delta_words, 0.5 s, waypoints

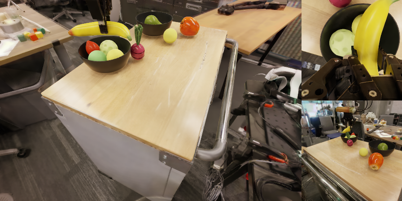R -135 172 456, -2 100 -2, -6 -2 -100, 33. Camera 300, 0 73 68, 100 0 0

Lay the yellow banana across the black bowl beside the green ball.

R left 16 down 29 away 7 tipaway 1 ccw 6 tipright 2 close 33
